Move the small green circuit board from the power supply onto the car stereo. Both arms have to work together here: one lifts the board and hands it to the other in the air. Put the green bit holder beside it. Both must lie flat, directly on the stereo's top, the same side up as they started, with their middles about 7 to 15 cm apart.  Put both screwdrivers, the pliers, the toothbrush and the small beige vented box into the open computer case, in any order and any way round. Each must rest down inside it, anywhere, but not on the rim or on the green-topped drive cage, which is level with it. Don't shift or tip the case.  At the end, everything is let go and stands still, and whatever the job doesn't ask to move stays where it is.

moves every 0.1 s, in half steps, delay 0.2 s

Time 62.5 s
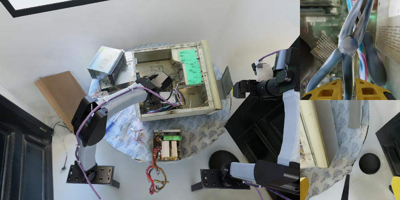C559 R597642341500589546600501499093 L511691357518594530512528405011

L506558506492502496491
L504558507492502496491
L504562507491502499491
L501558504491502499491
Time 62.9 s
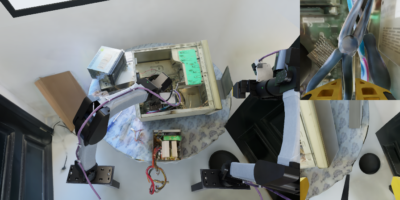C559 R597642341500589546600501499093 L511694358519594530512528405011

L503552501491502499491
L503546501492502496490
L503544501492502496491
L502544499490502497514
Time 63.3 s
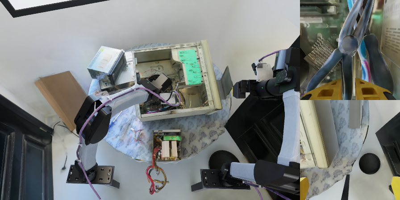C559 R597642341500589546600501499093 L512696359518594530512528405011

L502542499491502499511
L501538497493500498509
L498532494494500500500
L497520492
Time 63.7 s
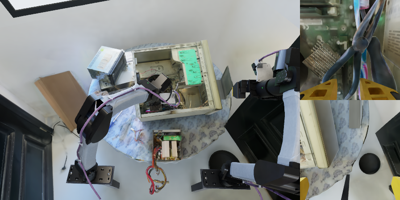C559 R597642341500589546600501499093 L512698360520594529512527404021

L499506498
hold
hold
hold
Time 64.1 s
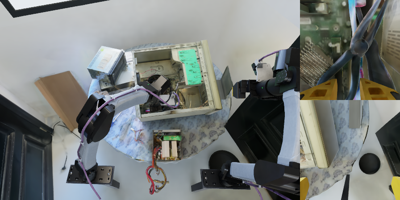C559 R597642341500589546600501499093 L512701359520594527511525404021

hold
L497470491
L497440480
L496406470
L496370463502496499500
L494342458503484490500
L489328451505472484500
